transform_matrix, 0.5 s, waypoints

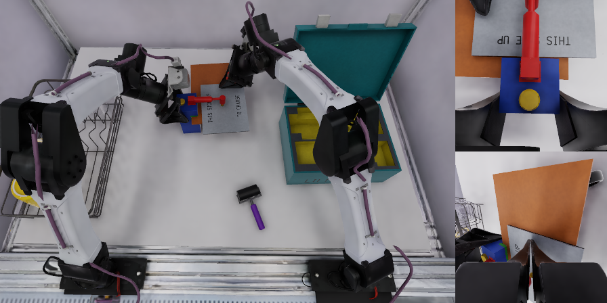R 515 18 110, 40 59 -70, 6 -78 -62, 0. L 434 127 87, 9 -82 -57, -99 -12 0, 60. Camera -1 0 728, 43 0 -90, 1 -100 0
right matrix: 0.915 0.059 0.399 0.515 -0.206 -0.783 0.587 0.018 0.347 -0.619 -0.705 0.110; gripper: 0.000
left matrix: 0.070 -0.993 0.094 0.434 -0.563 -0.117 -0.818 0.127 0.824 0.004 -0.567 0.087; gripper: 0.060

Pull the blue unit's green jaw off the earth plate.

right matrix: 0.922 0.037 0.386 0.514 -0.202 -0.804 0.559 0.013 0.331 -0.594 -0.734 0.093
left matrix: 0.072 -0.995 0.071 0.432 -0.574 -0.099 -0.813 0.153 0.816 0.018 -0.578 0.088; gripper: 0.040
